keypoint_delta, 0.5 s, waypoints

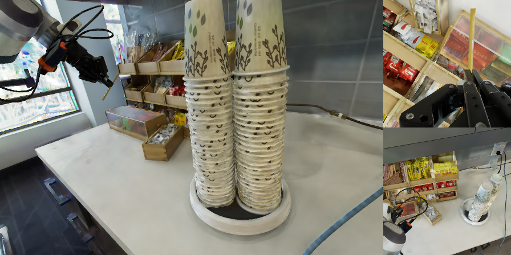R -312 80 691, 50 81 31, -86 41 31, 5. Camera 341, -4 38 92, 99 11 0

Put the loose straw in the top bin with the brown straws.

R525410538533441541546446536
